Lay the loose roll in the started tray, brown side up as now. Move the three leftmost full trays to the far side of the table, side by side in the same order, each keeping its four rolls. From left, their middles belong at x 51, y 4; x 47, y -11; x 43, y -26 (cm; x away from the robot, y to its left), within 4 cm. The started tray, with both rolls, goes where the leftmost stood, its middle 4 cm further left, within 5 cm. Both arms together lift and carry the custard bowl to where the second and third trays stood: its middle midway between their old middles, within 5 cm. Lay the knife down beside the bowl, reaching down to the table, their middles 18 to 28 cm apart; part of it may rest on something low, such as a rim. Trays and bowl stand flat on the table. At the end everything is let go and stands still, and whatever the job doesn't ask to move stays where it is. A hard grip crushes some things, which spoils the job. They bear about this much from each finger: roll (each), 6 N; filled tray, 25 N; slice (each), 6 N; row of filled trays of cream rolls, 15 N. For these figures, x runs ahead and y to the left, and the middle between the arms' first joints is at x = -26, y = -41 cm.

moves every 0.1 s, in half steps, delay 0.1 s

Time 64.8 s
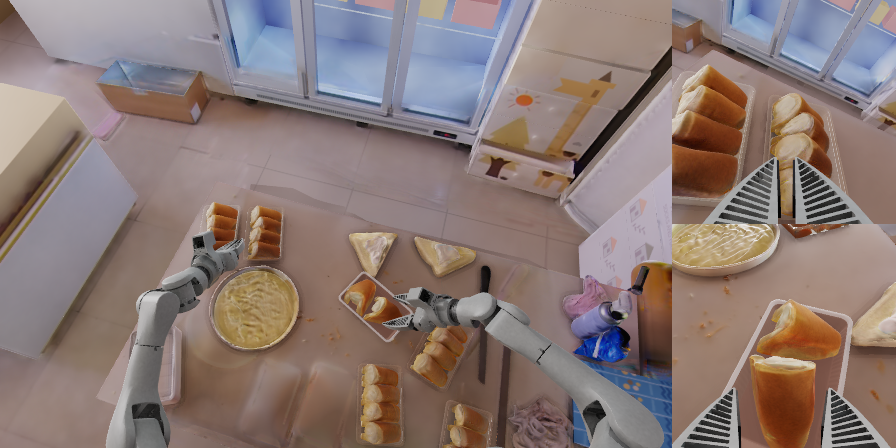C560 R547802348443578526544502590079e635720252 L433794399521566572595470500013e395732257

R557426494505512506500 L585504384
R588440492511518512500 L585502384497504499500
R608478461507522519500 L584498386
R637482447507528528500e469602314 L581496390499504498500
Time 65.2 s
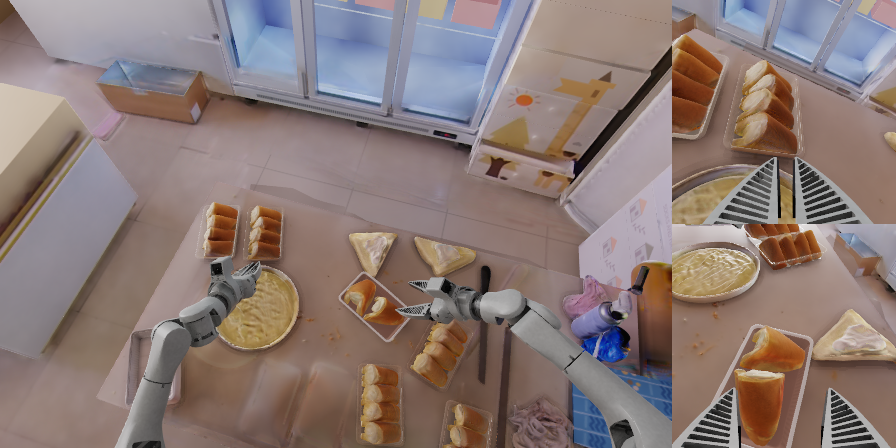C560 R555787352442573536550497587079e637716244 L448792377522567571596470499013e396738241

R681466445514538533500e453622286 L581494390
R734458440516548537500e442618265 L579498391e520526423
R788460436514560538500e435598260 L581500390
R799476432511560530500e440570284 L579500391498502496500
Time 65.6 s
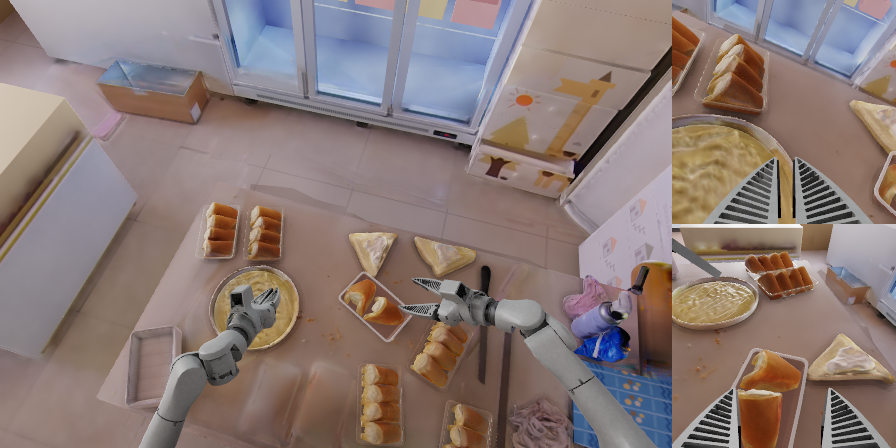C560 R562776352433558546555497583079e633728229 L464791356523567570595470497013e399742227

R771496429505554524500e447544323 L578502392
R673520435498534514500e465518390 L576508392
R554526464496512504500 L576508392
R499504494 L576512392499500498500
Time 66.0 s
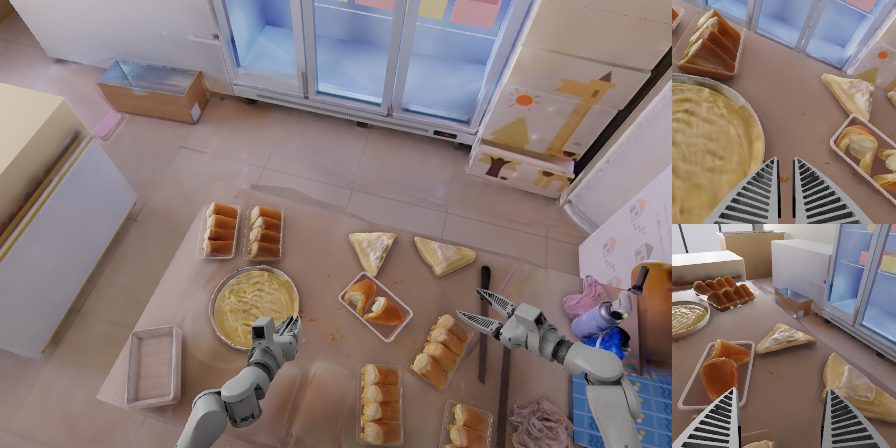C560 R596776344440550563573502568079e626735207 L480791335524567570595470496013e404744212

L576514392
L575516391
L574516393498502496500e536482412
L574518393e536478417
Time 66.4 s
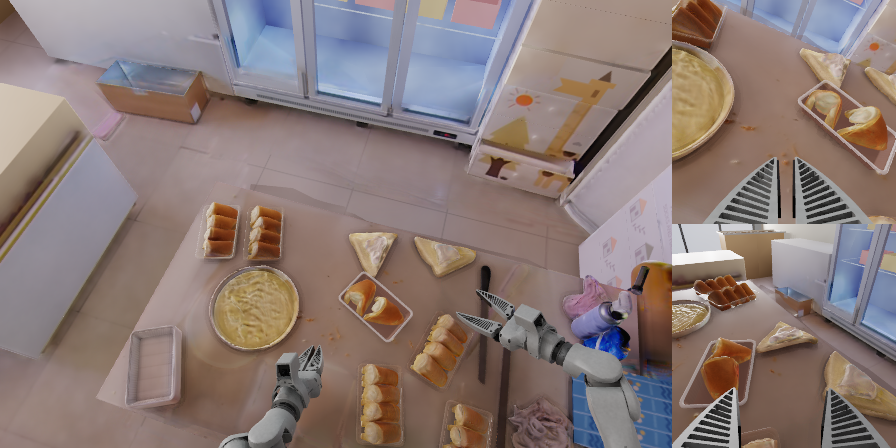C560 R596776344440550563573501568079e626735207 L495794314525567570595470494013e409743198

L573520392
L570518395
L568520399500502500500
L553516422e531476446
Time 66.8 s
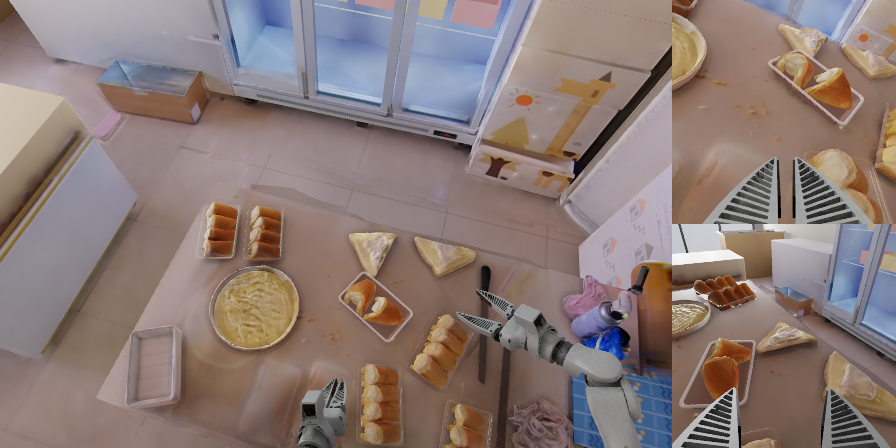C560 R596776344440550563573501568079e626735207 L510798293526567569595469494013e415739187

L538514443e536476446
L523508466
L507502487
hold
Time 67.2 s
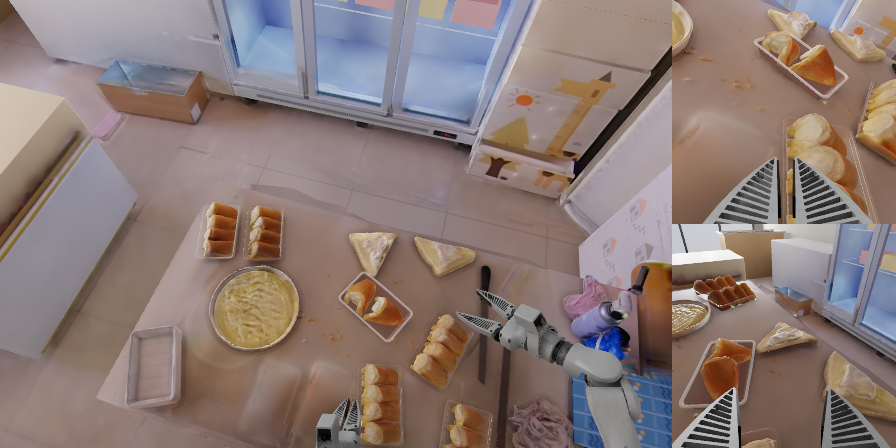C560 R596776344441550563573501568079e626735207 L514800285526568569595470494013e419737181

hold
L502498504
L502498504
hold
hold
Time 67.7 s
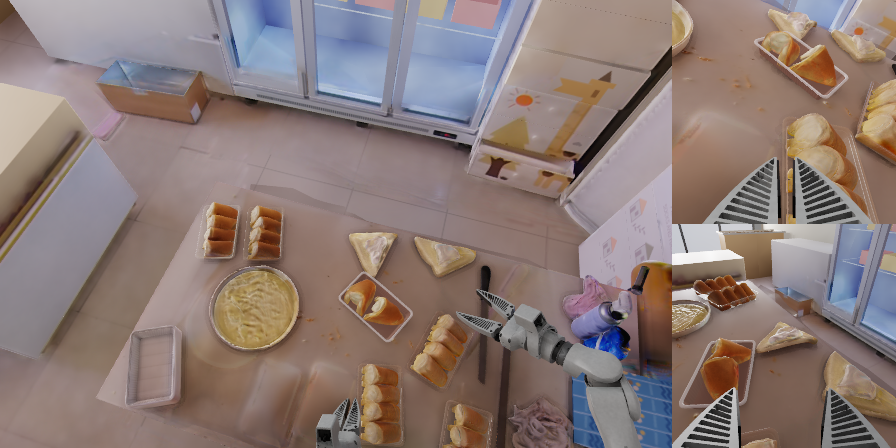C560 R596776344441550563573501568079e626735207 L514800285526568569595469494013e419737181

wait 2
L509522500
L515544499
L511534499
L510528502e516502492
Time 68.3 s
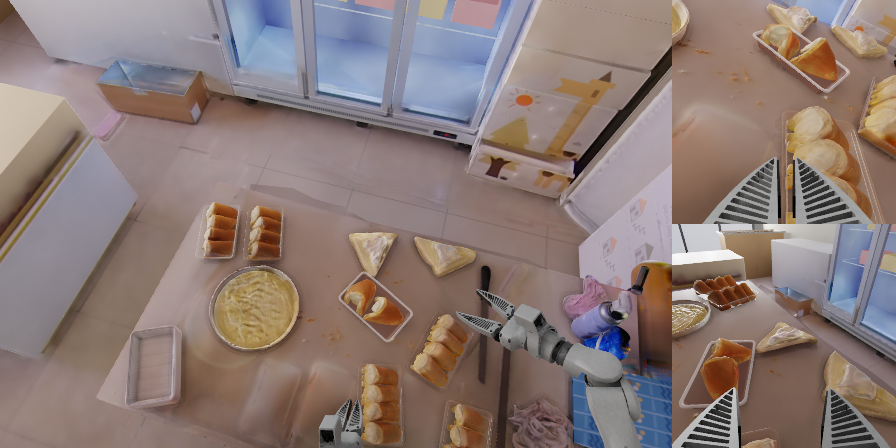C560 R596776344441550563573501568079e626735207 L516805285526567569595470494013e421739181

L512530501e520504490
L506534499
L504528500
L502518504
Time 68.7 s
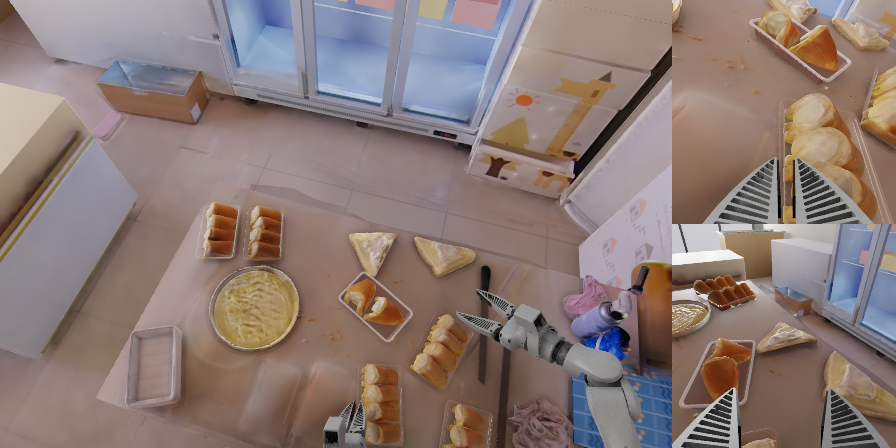C560 R596776344441550563573501568079e626735207 L519811285527568569595469494013e423740180

L502514504
L502512504
L501512502
L501510502
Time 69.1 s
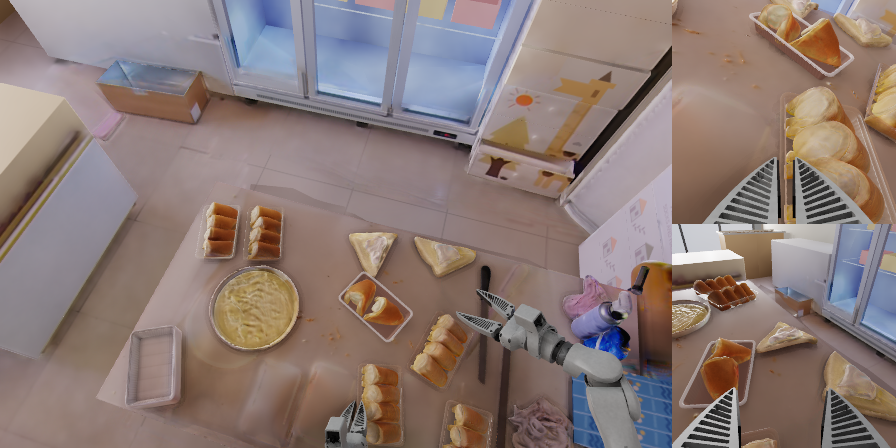C560 R596776344441550563573501568079e626735207 L519813285526567569595469494013e424741181

L503512501
L503512501
L503508501
L501504502499500498495
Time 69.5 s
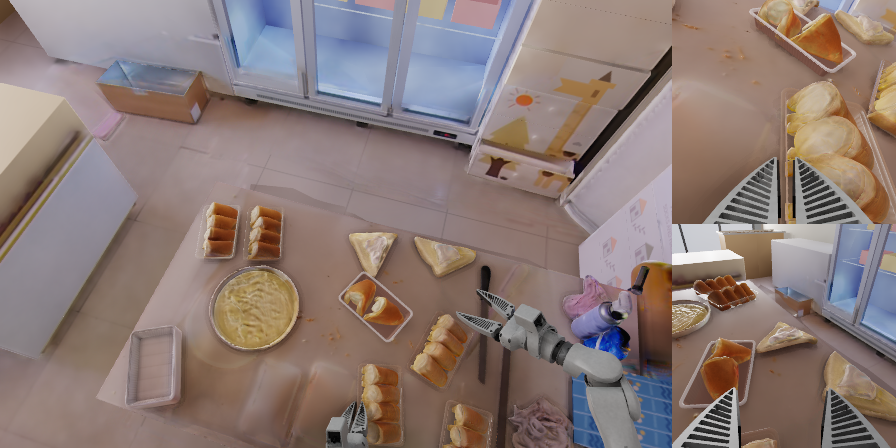C560 R596776344441550563573501568079e626735207 L520816285526567569595469494013e425742181

L500502500499500498495
L498502501500500500495
hold
hold
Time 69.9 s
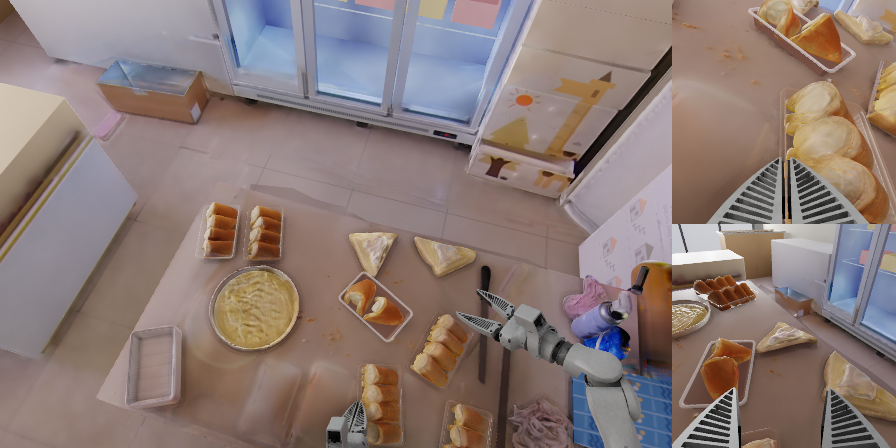C560 R596776344441550563573501568079e626735207 L520816285527567569595469494004e425742181

hold
hold
L499500498500500500496
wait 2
L500500500500500500508
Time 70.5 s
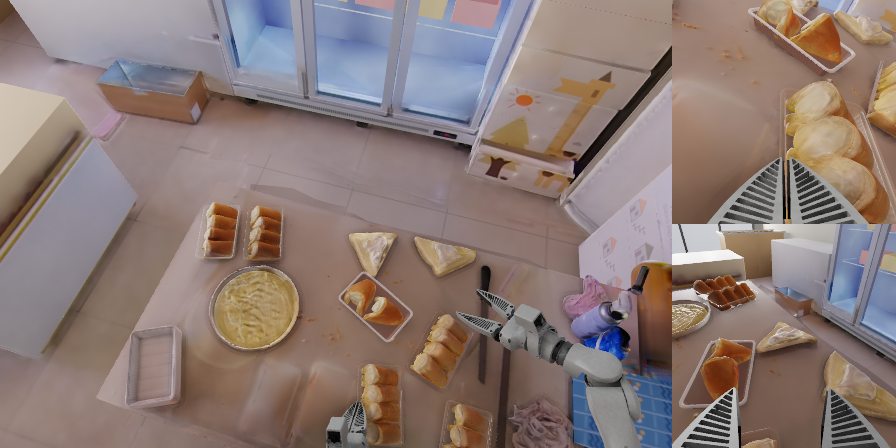C560 R596776344441550563573501568079e626735207 L520816285527567569595469493003e425741181

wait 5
L500476500
L500450500
L502440499
L501446497
L501470497
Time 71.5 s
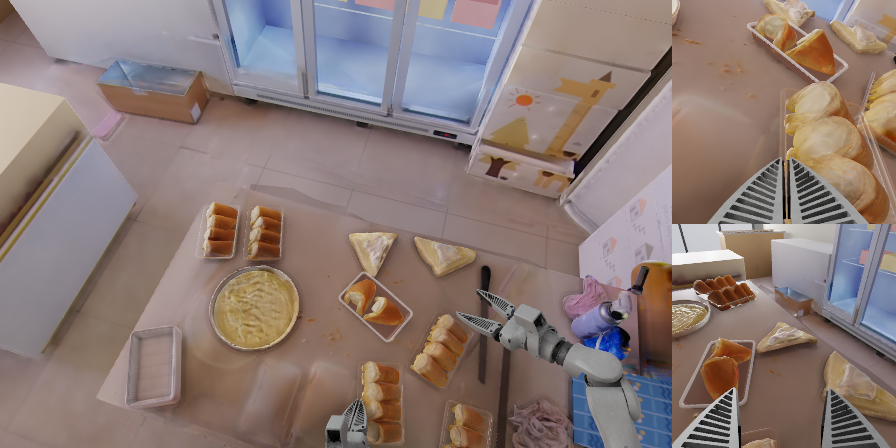C560 R596776344441550563573501568079e626735207 L520806285527567569595469494003e425740180

L502490499e508494489
Le509496491
hold
hold
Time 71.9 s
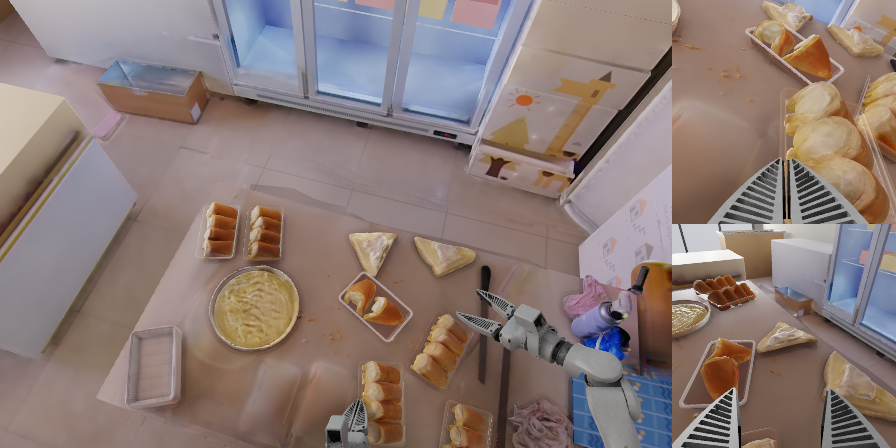C560 R596776344441550563573501568079e626735207 L520805285527567569595469494003e425739178

hold
hold
hold
hold
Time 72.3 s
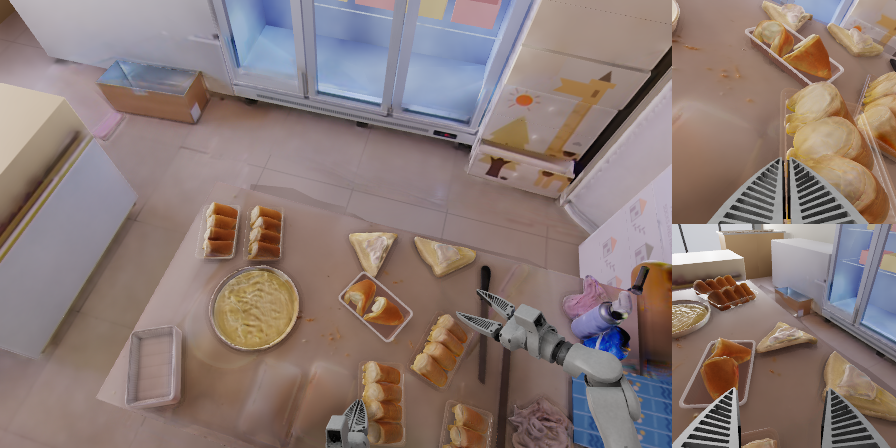C560 R596776344441550563573501568079e626735207 L520805285527567569595469493003e426740179

hold
L487490531
L474482560
L467470590499498498500
L464464606e550550524
L460458616502496499500
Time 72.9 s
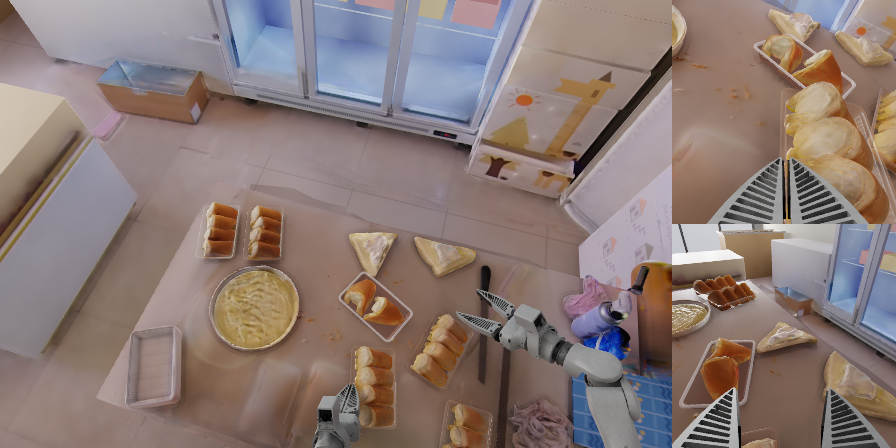C560 R596776344441550563573501568079e626735207 L512801301526568568595470494003e431746183

L464458615
L463460617
L462460620503496496500
L463462622
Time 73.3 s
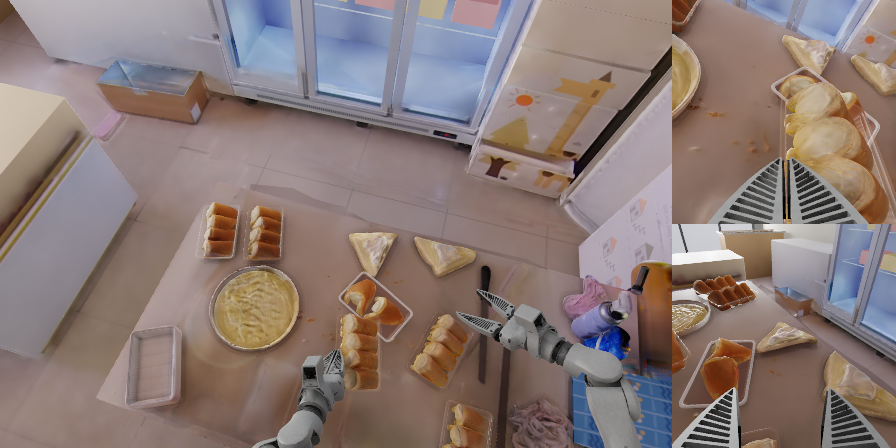C560 R596776344441550563573501568079e626735207 L503795323524568569595470496003e444758196

L464468621
L465470623e489548651
L459474628504498500500
L453484629
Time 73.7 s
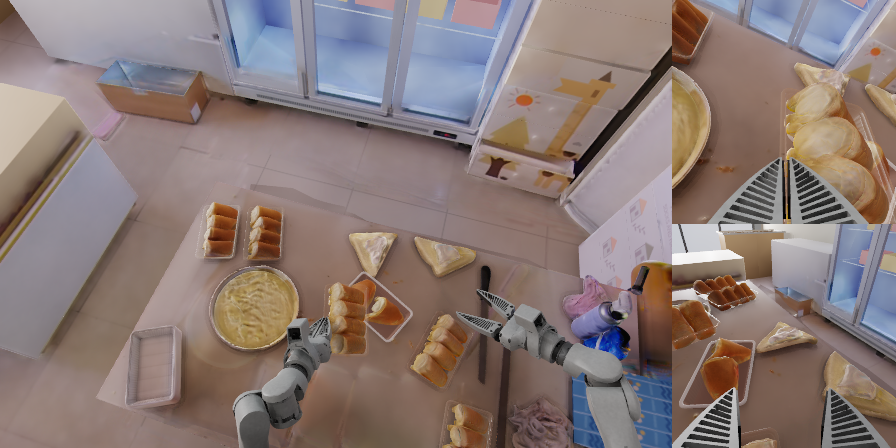C560 R596776344441550563573501568079e626735207 L495791345524568569595469498003e449767219

L456488625e465506627
L456496623
L455500624500498500500
L456504621
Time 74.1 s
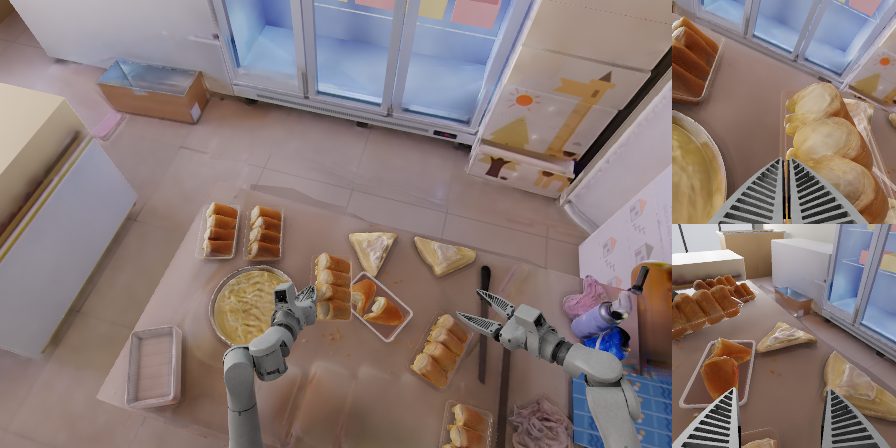C560 R596776344441550563573501568079e626735207 L486792368524568569595469498003e440767242

L454506622e417460593
L449508622503496501500e407450587
L445510622
L447520612
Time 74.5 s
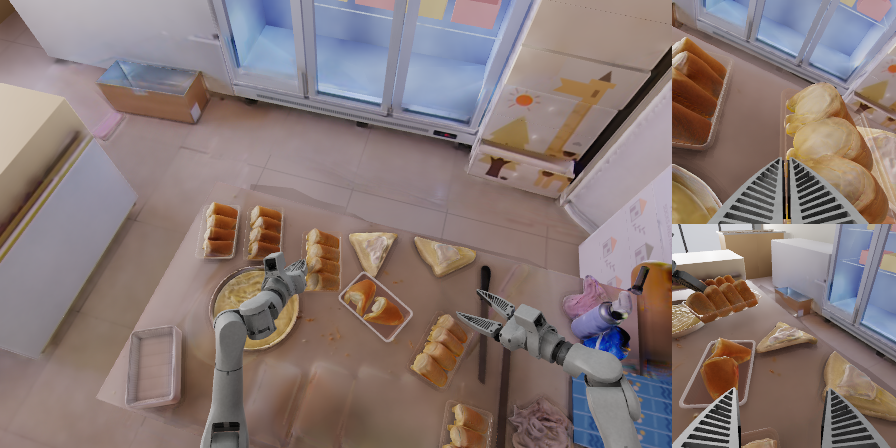C560 R596776344441550563573501568079e626735207 L477796391523568570595469499003e429761259

L456526603
L466540571
L476548546e475474522
L488562521e481488503
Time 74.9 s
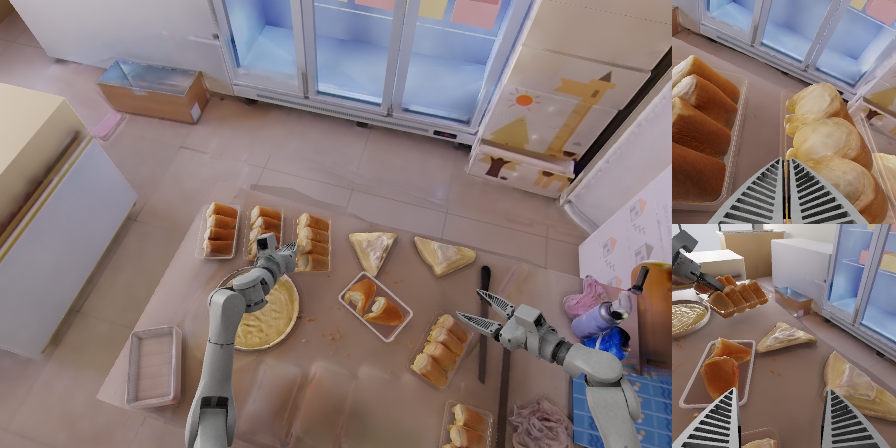C560 R596776344441550563573501568079e626735207 L472804405523568570595469499003e423754268

L489570510
L495556503
L497542499
L496518502
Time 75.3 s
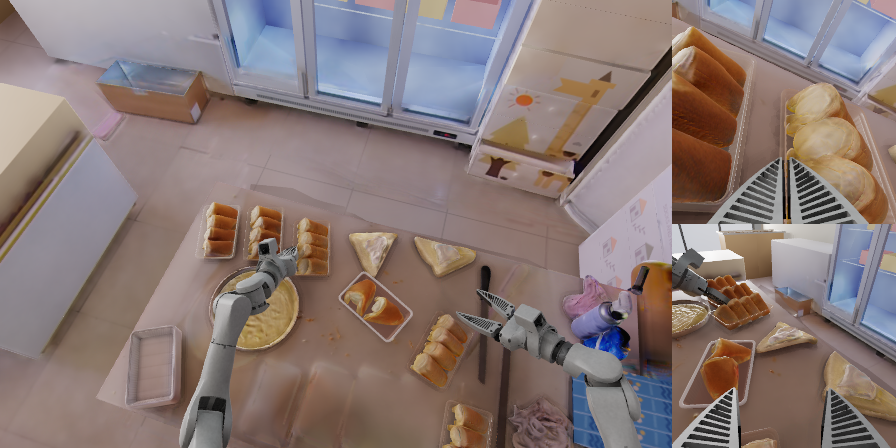C560 R596776344441550563573501568079e626735207 L471814406522567570595469499003e421753268

L498508501
hold
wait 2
L498500501500498500514
L498500501500498500511
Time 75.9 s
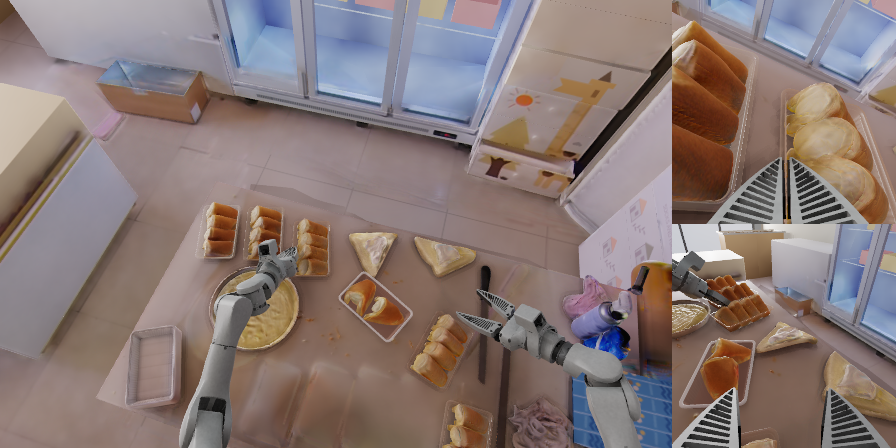C560 R596776344441550563573501568079e626735207 L470815406522567570595469500007e421753268

L500500500500498500506
hold
hold
hold
